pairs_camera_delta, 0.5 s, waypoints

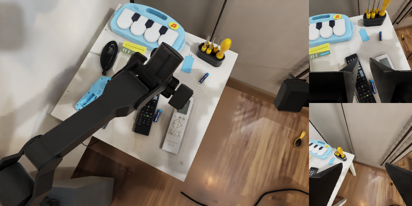R 333 -46 491, 9 -58 81, 99 10 -4, 86. L 31 -73 673, 31 -23 92, 80 59 -12, 22. Camera 762, 0 -26 -96

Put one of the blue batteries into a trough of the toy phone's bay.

R: position x=+0 y=+0 z=+0 rotation rx=+0.1 ry=+0.0 rz=+0.0 | L: position x=+115 y=+4 z=+91 rotation rx=-2.1 ry=+2.5 rz=+5.6 grip=+1
